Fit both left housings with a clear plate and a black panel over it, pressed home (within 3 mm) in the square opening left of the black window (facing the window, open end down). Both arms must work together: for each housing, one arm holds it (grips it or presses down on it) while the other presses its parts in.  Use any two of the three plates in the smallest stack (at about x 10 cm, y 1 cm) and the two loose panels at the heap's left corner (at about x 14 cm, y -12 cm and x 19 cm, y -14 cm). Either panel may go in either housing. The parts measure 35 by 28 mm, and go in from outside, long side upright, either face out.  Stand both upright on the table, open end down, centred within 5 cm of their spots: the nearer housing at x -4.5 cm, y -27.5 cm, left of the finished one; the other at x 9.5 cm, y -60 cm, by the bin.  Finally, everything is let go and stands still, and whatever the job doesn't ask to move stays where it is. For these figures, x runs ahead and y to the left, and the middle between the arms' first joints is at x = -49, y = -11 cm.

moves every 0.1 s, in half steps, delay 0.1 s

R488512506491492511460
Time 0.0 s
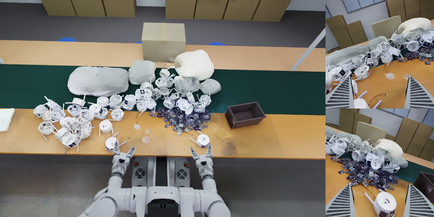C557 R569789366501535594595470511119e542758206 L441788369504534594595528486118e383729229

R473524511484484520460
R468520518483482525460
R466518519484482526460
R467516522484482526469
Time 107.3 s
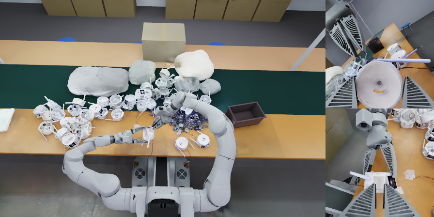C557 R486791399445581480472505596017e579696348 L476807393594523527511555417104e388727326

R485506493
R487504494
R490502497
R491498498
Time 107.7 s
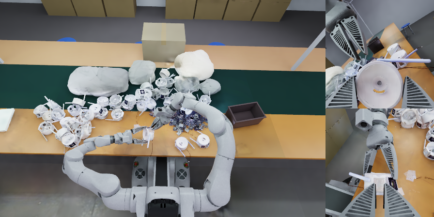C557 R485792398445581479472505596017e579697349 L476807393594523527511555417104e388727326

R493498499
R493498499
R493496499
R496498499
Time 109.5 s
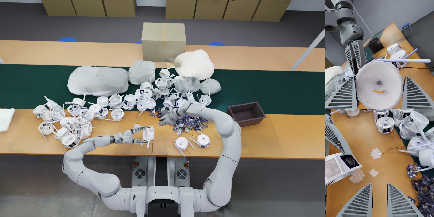C557 R500808421447583517536503593033e589698345 L476807393594523527511555417104e388727326

R544544538498536496500
R541542538500536497500
R537540540500538497500
R535540539500538497500
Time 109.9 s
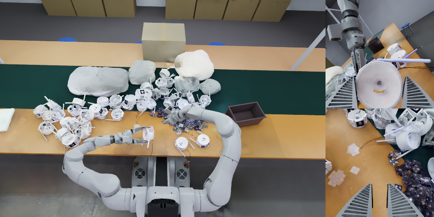C557 R508816430455584531560502580033e589702345 L476807393594523527511555417104e388727326

R537540540500536497500
R529546537500530497500
R521552535500526497500
R508534519498514499500
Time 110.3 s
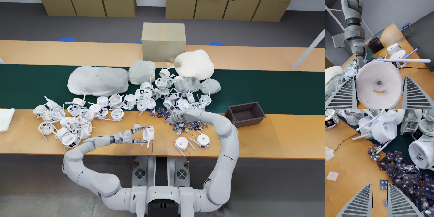C557 R514825438466585540577501564033e588708347 L476807393594523527511555417104e388727326

R496532512
R490536512e487538507
R488538508e486540504
R496536505
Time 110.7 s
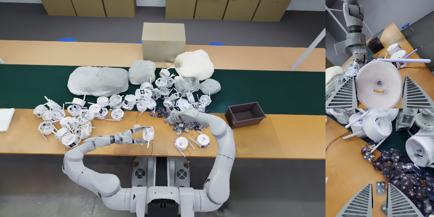C557 R513831441466585541578501562033e584714348 L476807393594523527511555417104e388727326

R495528503
R493520505
R492514507
R492512507
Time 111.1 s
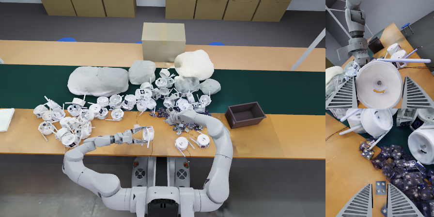C557 R512835442467585540578501562033e582718349 L476807393594523527511555417104e388727326

R493510505
R495510506
R495510506
R495508503
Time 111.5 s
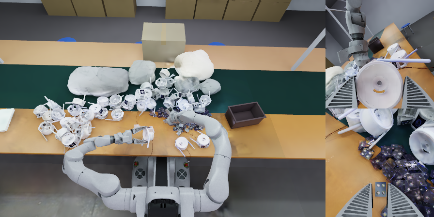C557 R512837443467585540578501562033e581720349 L476807393594523527511555417104e388727326

R496504502
R497500503
R497498503
R497498503
